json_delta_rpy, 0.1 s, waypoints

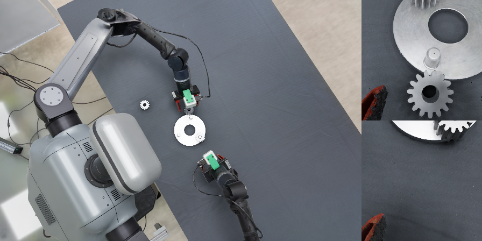R 330 -168 81, -1 49 -87, 100 2 0, 70. L 375 81 57, -19 -65 -74, -97 23 5, 68. Camera 246 -61 1231, 6 9 -99, 86 -52 0

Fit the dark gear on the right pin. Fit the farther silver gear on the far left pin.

{"right": {"position": {"x": -0.2, "y": -0.3, "z": -0.9}, "rotation": {"roll": 0.3, "pitch": -0.3, "yaw": 0.6}, "grip": 0.83}, "left": {"position": {"x": -0.5, "y": -2.6, "z": -1.4}, "rotation": {"roll": 0.1, "pitch": -0.2, "yaw": 0.3}, "grip": 0.82}}
